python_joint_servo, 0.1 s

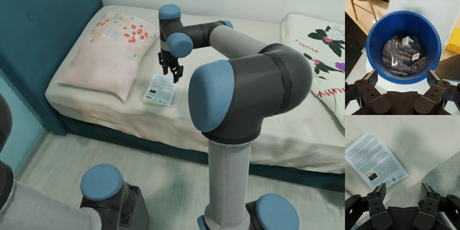R joints -154 -67 86 -110 -90 65, 519 145 191, 0 -1 -100, -63 -78 1, 61. L joints -80 -77 72 -110 -84 -12, -266 897 442, -16 39 -91, 92 38 0, 85. Camera -194 1 864, 59 11 -80, 19 -98 0
right.servo_j([-2.696, -1.162, 1.506, -1.914, -1.577, 1.128])
right.gripper.move(0.061)
left.servo_j([-1.405, -1.337, 1.262, -1.921, -1.470, -0.212])
left.gripper.move(0.085)

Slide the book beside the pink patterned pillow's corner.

right.servo_j([-2.715, -1.286, 1.533, -1.817, -1.577, 1.109])
right.gripper.move(0.085)
